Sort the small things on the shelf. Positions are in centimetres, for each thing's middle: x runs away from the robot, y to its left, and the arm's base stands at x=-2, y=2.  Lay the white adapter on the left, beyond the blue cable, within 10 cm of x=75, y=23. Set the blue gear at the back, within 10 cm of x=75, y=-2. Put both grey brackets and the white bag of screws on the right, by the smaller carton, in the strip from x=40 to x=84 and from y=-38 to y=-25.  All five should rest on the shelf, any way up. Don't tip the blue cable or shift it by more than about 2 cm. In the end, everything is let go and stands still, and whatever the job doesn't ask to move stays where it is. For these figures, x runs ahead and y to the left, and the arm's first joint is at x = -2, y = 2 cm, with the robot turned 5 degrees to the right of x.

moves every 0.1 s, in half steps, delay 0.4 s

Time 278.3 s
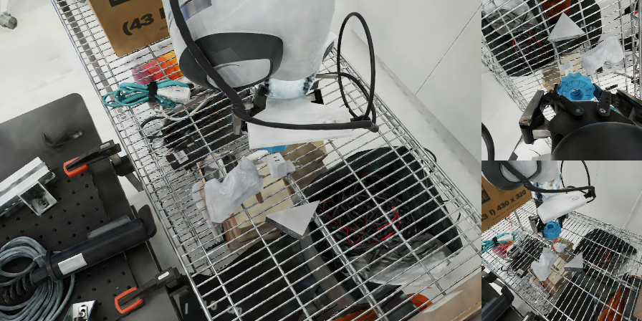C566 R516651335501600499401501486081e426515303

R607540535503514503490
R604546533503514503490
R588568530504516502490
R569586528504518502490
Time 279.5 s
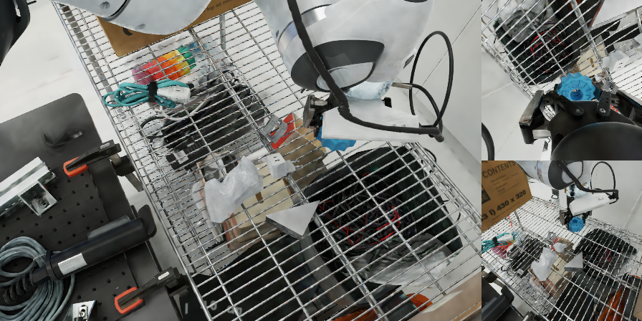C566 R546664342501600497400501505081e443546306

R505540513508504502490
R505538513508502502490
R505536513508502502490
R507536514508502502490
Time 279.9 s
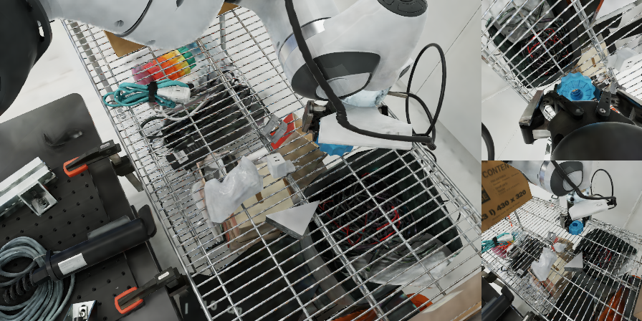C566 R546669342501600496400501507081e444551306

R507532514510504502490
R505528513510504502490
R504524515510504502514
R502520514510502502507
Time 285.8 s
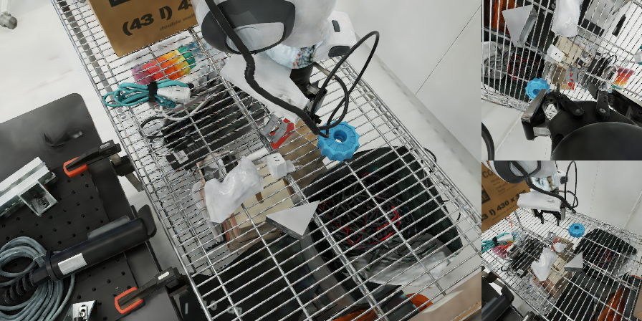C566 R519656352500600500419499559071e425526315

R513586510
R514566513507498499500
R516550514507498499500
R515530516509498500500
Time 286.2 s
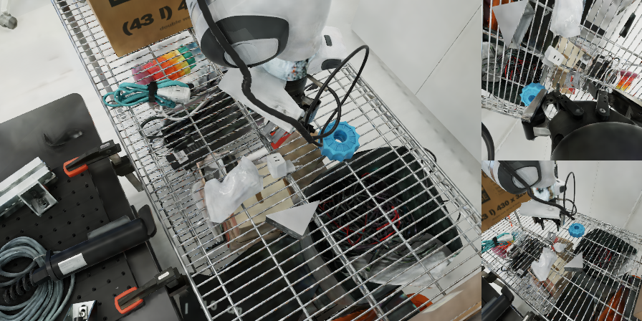C566 R517665350499600498419501558071e427531316

R513516515509498500500
R512508517509498500460
R510504516507498499460
R508504515506498501460
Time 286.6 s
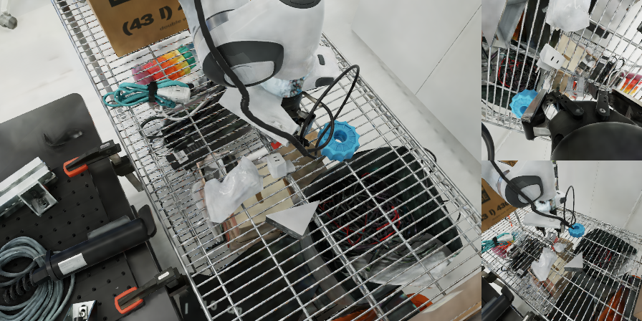C566 R517675350500600497419502558071e429537318

R508504512506498501460
R507504510506498501460
R505506504504498500460
R496478498502498501460
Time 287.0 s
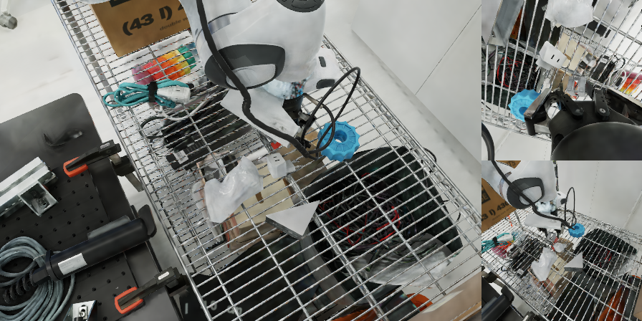C566 R518675350500600497419501558054e430538318

R487452494500500500460
R485424493
R485396493
R480380486
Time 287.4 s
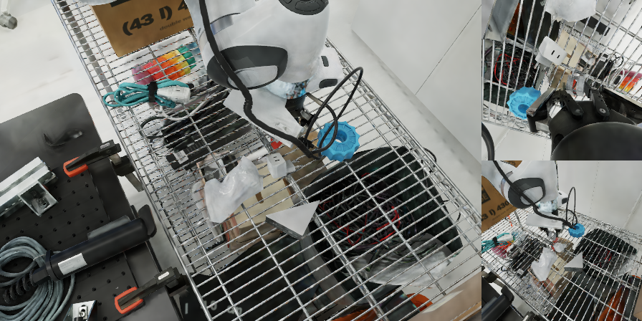C566 R519675352500600500418500557047e431538317

R471374482496500505490
R464404477493500506490
R462436473493500506490
R461464471491500505490
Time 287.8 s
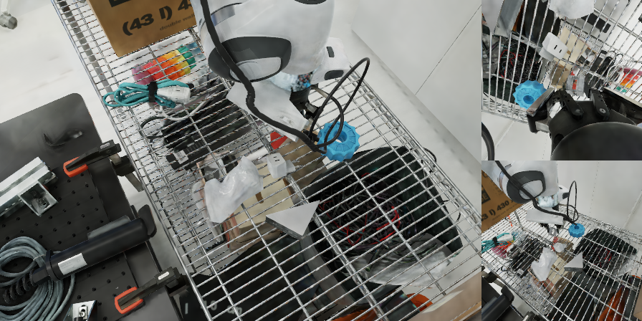C566 R522669354502600503418500558047e430535316

R463480470490500507490
R466484473489500504490
R472482476489500504490
R475480482492500503490
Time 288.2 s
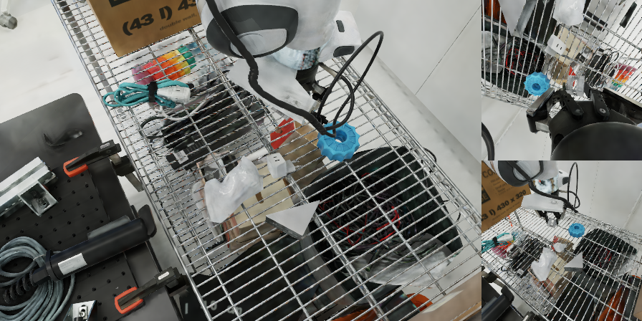C566 R522657355502600504418499557047e427528314

R481482489
R490488493
R495496496
hold
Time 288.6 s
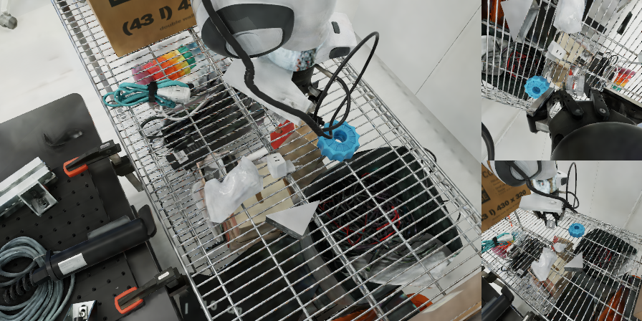C566 R519656352501600501417500556047e426526314

R504504502
R505504503
R505504504
R505504504
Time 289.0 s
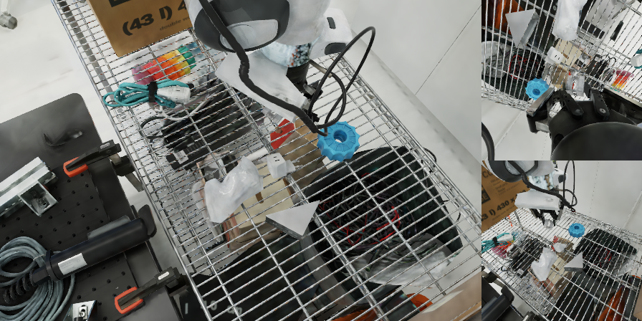C566 R517654351500600500418500557047e424523314

R505504504
R505504504
R505504504
R505504504
R517504477500504500490
R528504449500510500490
R537504425500514500490
R543504408502516501490
R541502402502516501490
R537502407504514502490
R533502410504514500490
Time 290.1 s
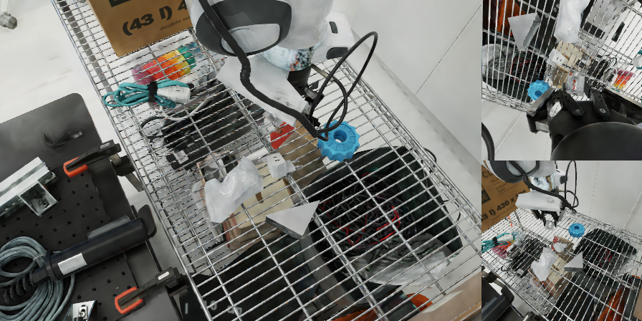C566 R519654348500600499419500559047e425523313

R532502411504514500490
R531500415504512500490
R532500413506512501490
R533500414506512501490
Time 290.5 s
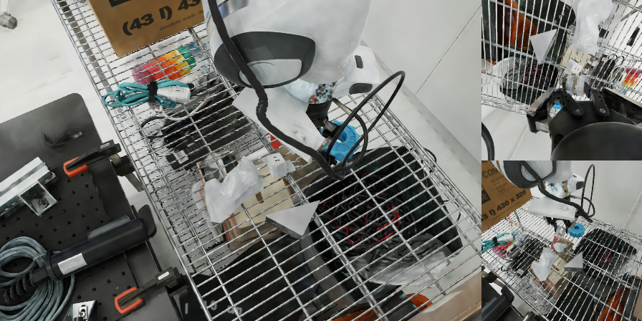C566 R525654333500600498425501566047e428523309

R532502413506512501490
R532504413506512501490
R533504414506512501490
R534504417506512501490
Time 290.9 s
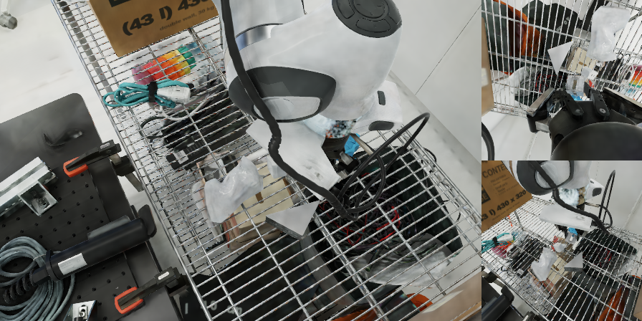C566 R532654318500600497431502572047e432523305

R537504416506512501490
R541502417506512501490
R542504420506512501490
R543510421506512501490
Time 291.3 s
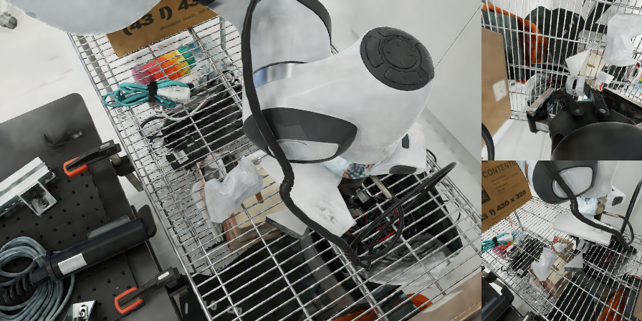C566 R536654306500600498436502577047e435524301

R546518420506512501490
R545522422506512501490
R541544435506514501490
R536562451504514500490
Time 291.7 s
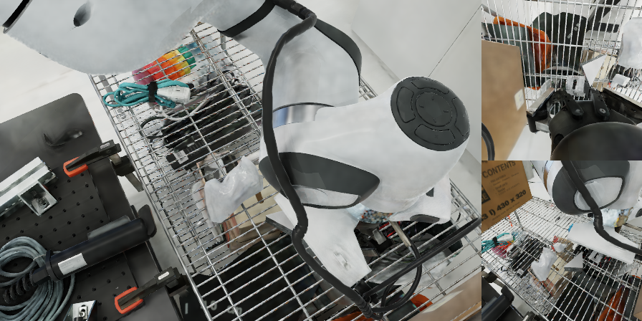C566 R540654292500600498443502582047e439525296

R528556473504510500490
R521562492504510500490
R517558506505512498490
R517556510505512498490
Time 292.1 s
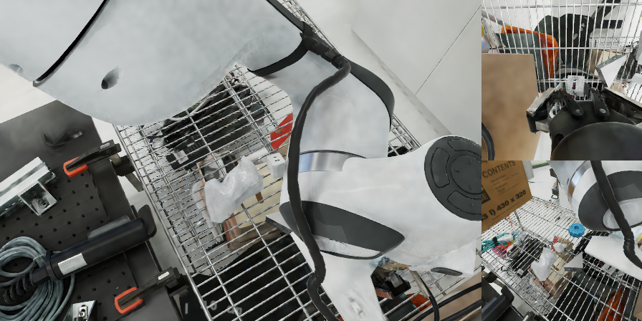C566 R545657280500600498450502586047e443528292

R518550508506512496490
R519544507506508496490
R521538503506506496490
R521532503505504494490
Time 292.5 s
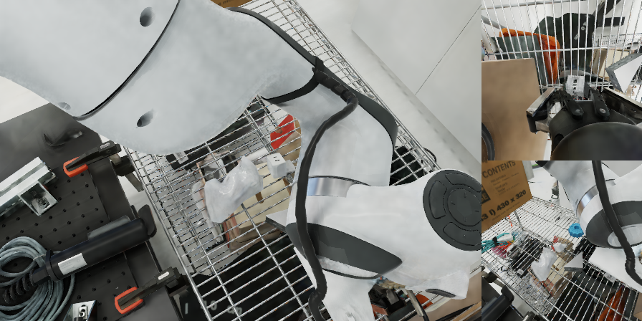C566 R546665277498600497454502589047e447535292

R521530503505504494490
R520528505505504494490
R520526505507504494490
R518524504507502494490
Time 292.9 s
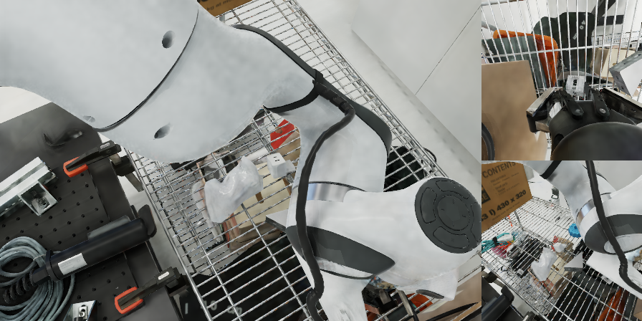C566 R545670277497600497456501590047e448539292

R518520504507502494490
R518516504505502494490
R518512504505502494522
R518508504505502494522
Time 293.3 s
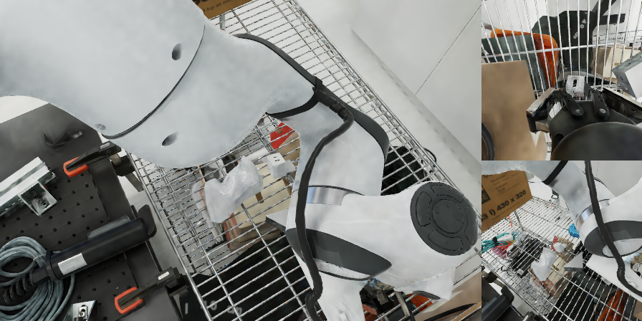C566 R546673277497600497457501590047e449541292

R518508504505502494522
R516508503505502494515
R513508501504502495507
R508508502
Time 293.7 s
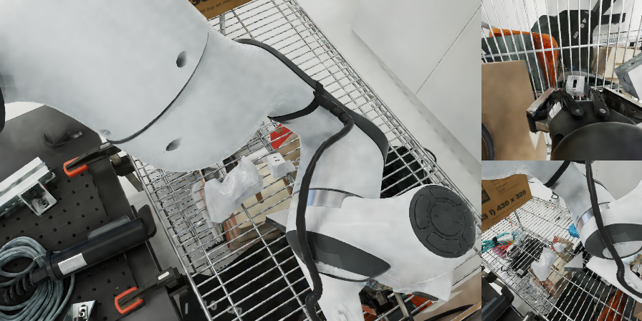C566 R546674277497600498457501590050e449542292

R504504500
hold
hold
hold
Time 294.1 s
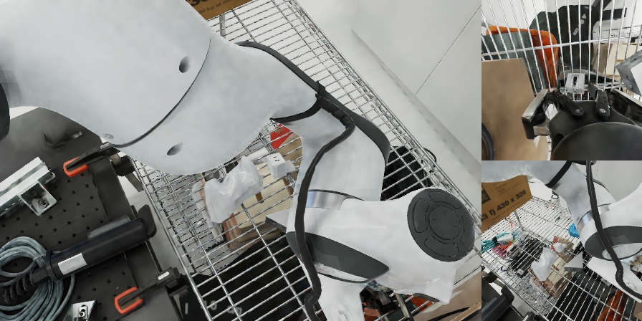C566 R547675277499600499459500591069e450542292

R499470502
R497442501
R492414503500496500500
R482394505499492502500
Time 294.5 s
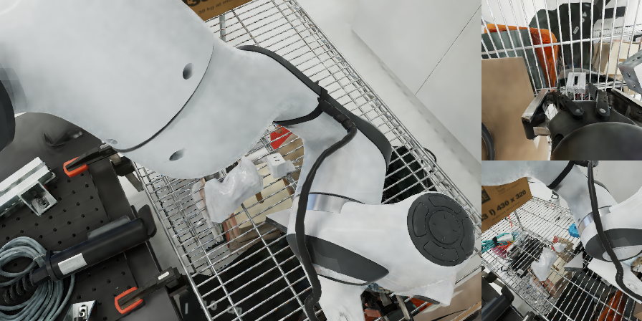C566 R548675277500600500458500591069e450543291

R443390522498488504500
R404394541498486508500
R378424554498488510519
R366450557495488511519
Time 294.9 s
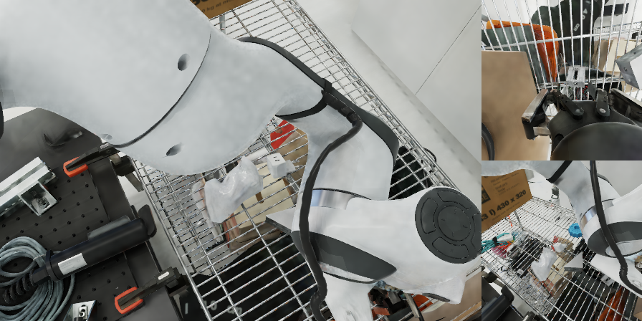C566 R551670278503600501457500590069e449540291

R369470549496490509516
R375482541493490506507
R379486537494490504500
R385484535494490504500
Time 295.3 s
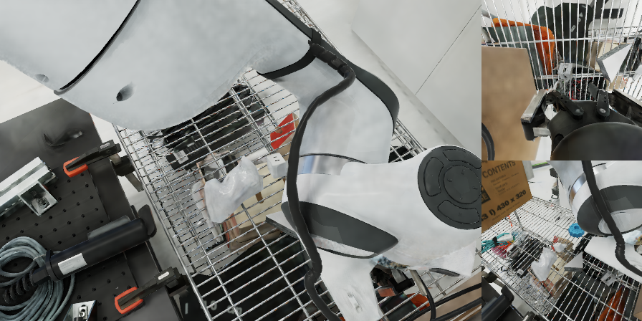C566 R546658285503600502452499588077e443530294

R387482538497490503500
R388480541497490503500
R390480542497490501500
R389482545497492501500
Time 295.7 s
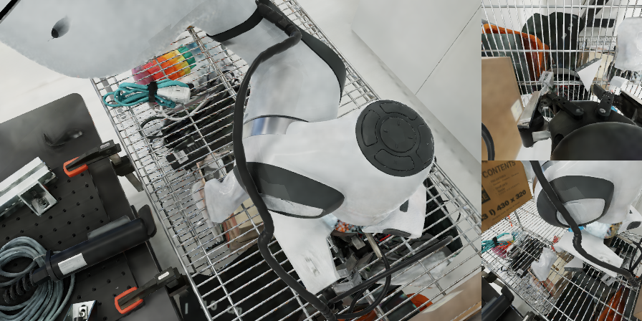C566 R532658295501600502448499585089e436522298

R390482546497492501500
R397482542497494501500
R417482527
R426482521499498502500
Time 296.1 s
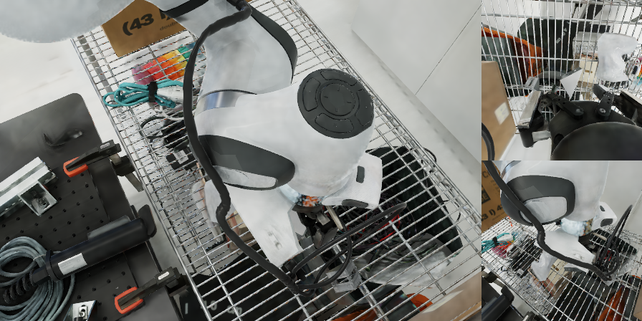C566 R521658302501600501444500583089e429517301

R433482515
R439482513499500502500
R443484513
R448484511497500501500
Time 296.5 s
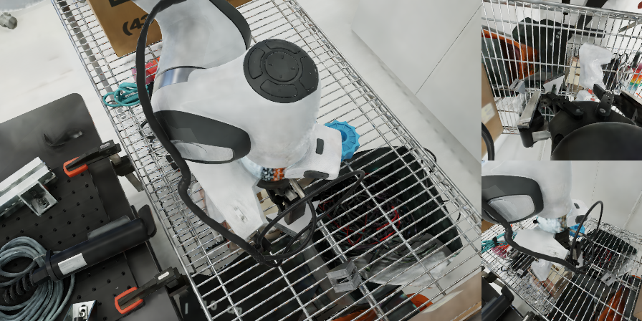C566 R510658310501600501440500580089e424513303

R455484508
R458484505
R459484503
R459484503
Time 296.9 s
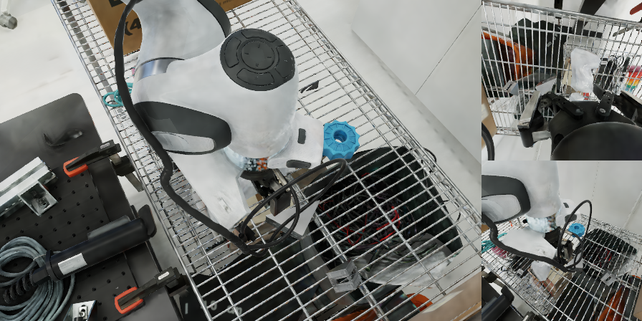C566 R505658313500600501438499578089e421511304

R462484502497502501500
R465486499
R471486495
R475486493
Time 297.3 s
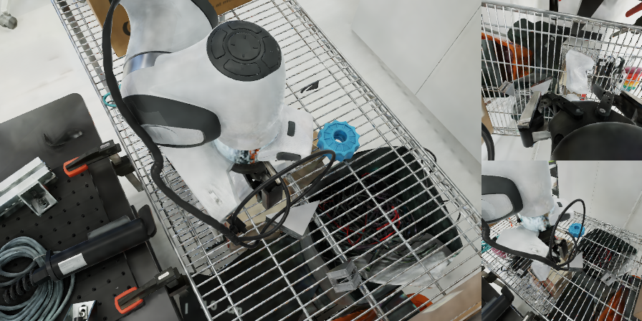C566 R502658316500600501437499578089e419510304

R477484492
R477484492
R477484492
R479486493
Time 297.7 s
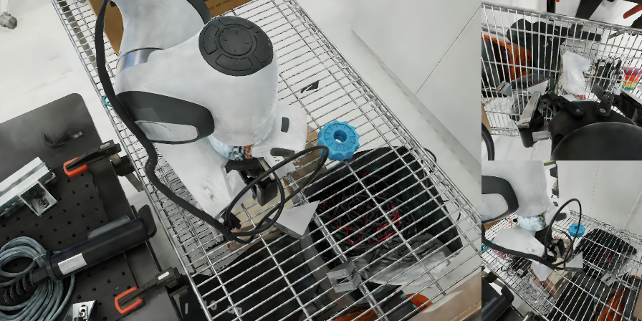C566 R500658317500600501437499577089e418509304

R485488495
R491492496
R498496495
R504500495
R506504496
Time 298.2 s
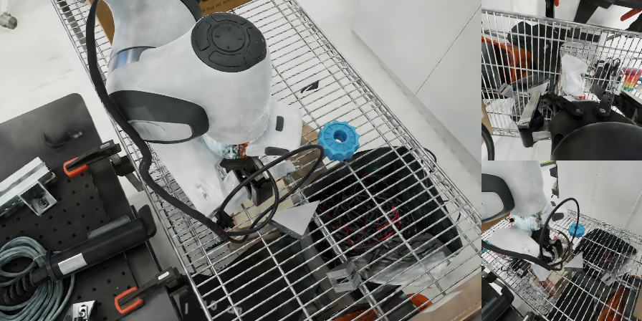C566 R498656316500600500438500578089e417508303

R505504498
R504504500
R504504502
R504504502
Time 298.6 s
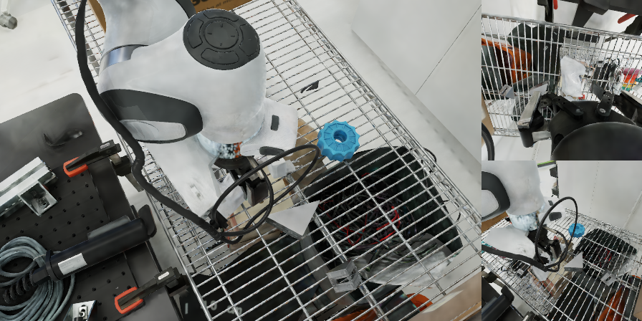C566 R496655316500600500438500579089e416506302

R504504502
R504504500
R504504500
R504504500
R504504500
R505504503
R505502503
R504500502
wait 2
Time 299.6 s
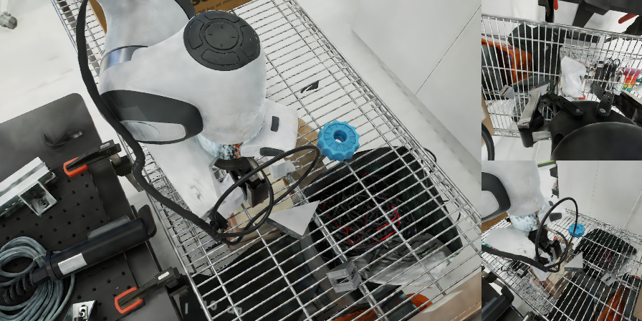C566 R497656315500600500438500578089e416507303

hold
hold
R499524502
R497548501502498501500
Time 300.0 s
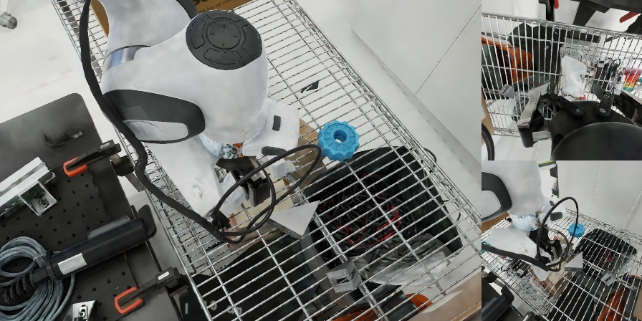C566 R497656316500600500438500578089e417507303

R499570502
R500586504
R505588504
R506586505
R508568506
R508552506
R507532508
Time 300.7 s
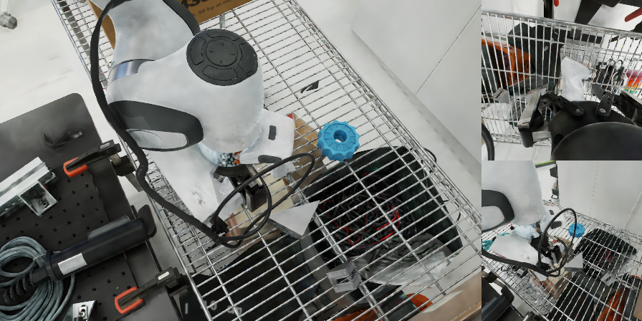C566 R496664315500600499437501578089e420512306

R507518510
R505508509504500500460
R503504508504500500460
R501504507504500500460
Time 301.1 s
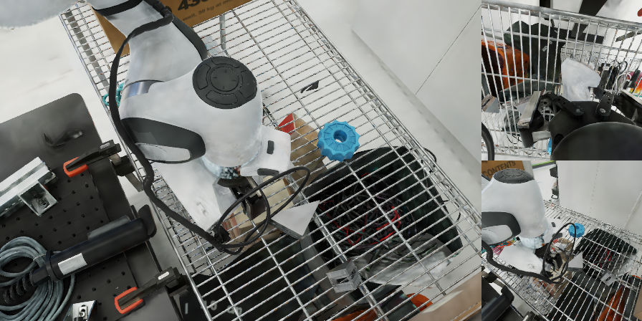C566 R496674315500600498437502578089e425518308

R499504506504500500460
R497504505504500500460
R494504504504500502460
R494506504504500502460
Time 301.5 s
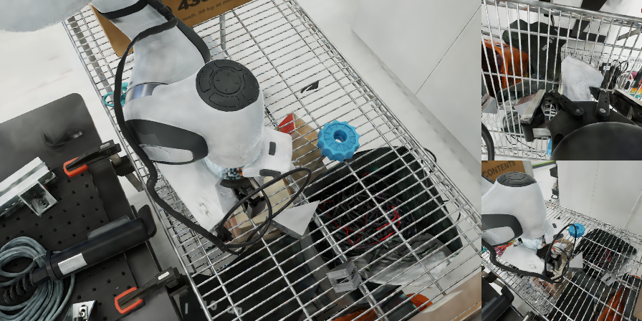C566 R497675315500600498437502578071e425520309

R494506504502500501460
R487484500
R481462498
R479418497
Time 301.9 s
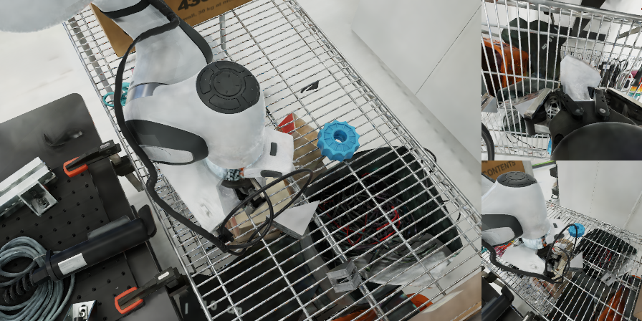C566 R498674315500600499437501578059e426519308

R479376497
R476386495
R466414497502502505490
R460450495501502507490
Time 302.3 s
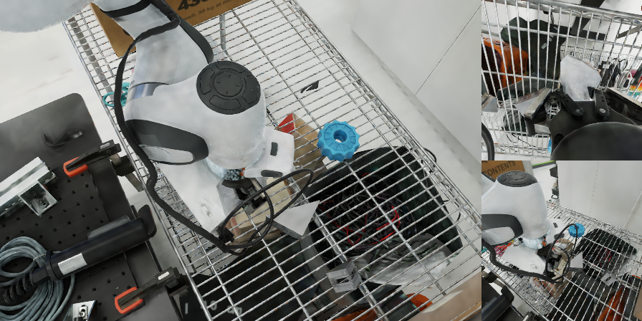C566 R498673316501600500437501578058e425518308

R464476488498502508490
R468486487497502507490
R474486490497502507490
R478484494
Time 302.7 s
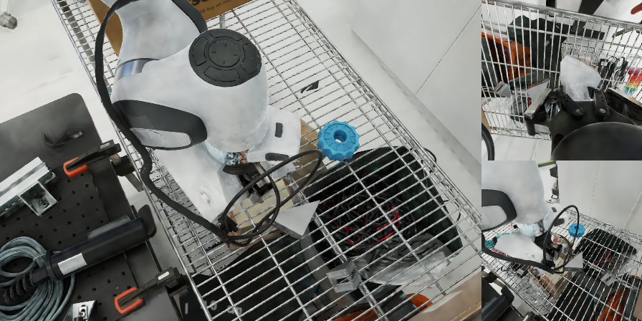C566 R500661317503600501436501577058e420511305

R486484498
R493488501
R497494501
hold
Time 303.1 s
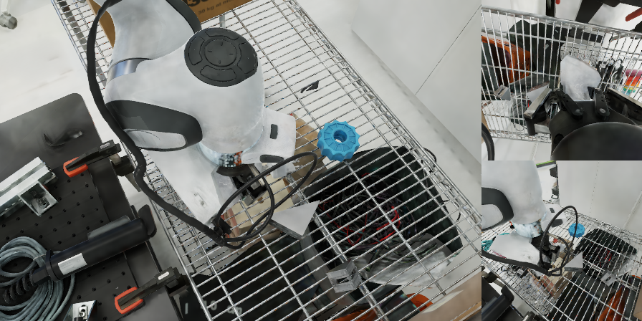C566 R497660315501600500436501577058e418509304

R503502499
R504504500
R504504500
R504504500
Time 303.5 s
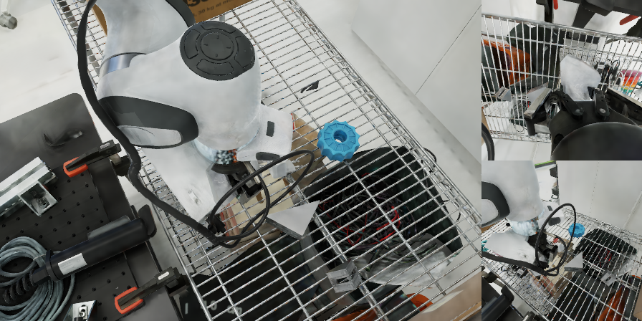C566 R495658315499600500437500578058e417508303

R504504500
R504504500
R504504500
R504504500
R518504475498516499490
R532504451498530499490
R544504430500542500490
R550504422500548500490
R555504420503548499490
R558504423504544500490
R554506430504540500490
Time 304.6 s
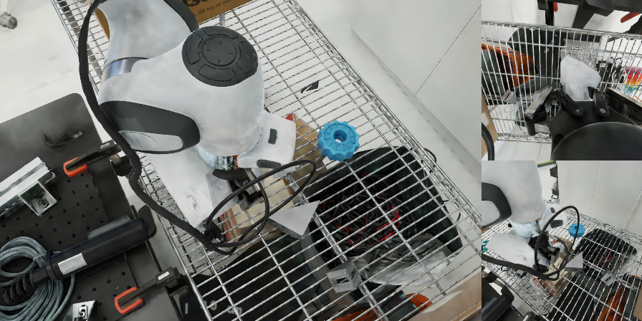C566 R497658311500600499443501582058e418508303

R554506430504538500490
R557508429504538500490
R556508431504536500490
R557508429504536500490
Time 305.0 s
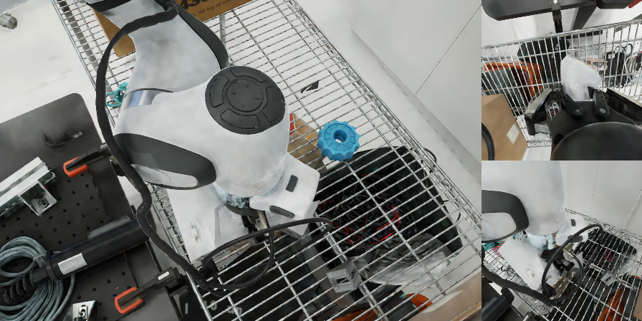C566 R503658297500600498463502593058e421509301

R558508428503536499490
R556508431503536499490
R556512431503540499490
R558514432504546500490
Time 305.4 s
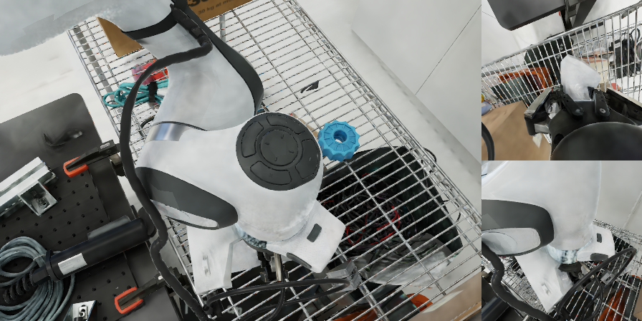C566 R510657285500600499480501598057e426511298

R558526432504550500460
R557534434503550499460
R545534455503538499460
R535546472503534499460
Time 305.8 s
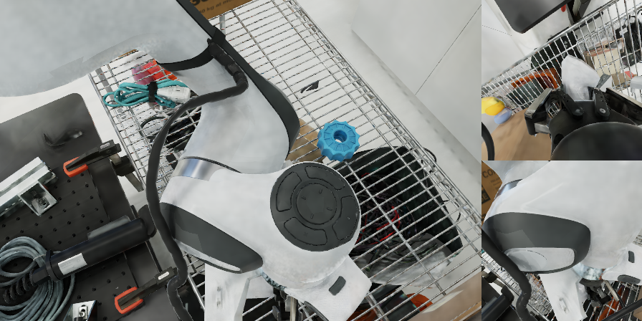C566 R516657273500600498498502600054e431514296

R527554488503530499490
R524556496503530499490
R521552499504524500490
R519548502505516498490
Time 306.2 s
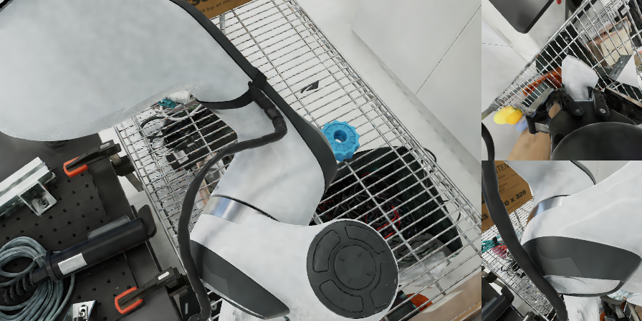C566 R522660263500600498520502598052e436519295

R517542506505510498490
R516538508505506498490
R515534509505504498490
R514532509505504498490
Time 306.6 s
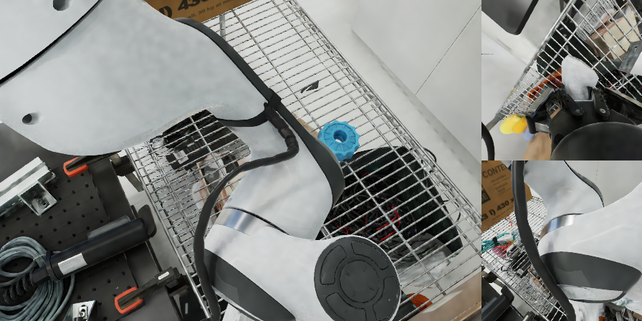C566 R523665260499600497532503595052e439524296

R514530509506504496490
R512530508506504496490
R512526508506504496490
R514522509504502495490
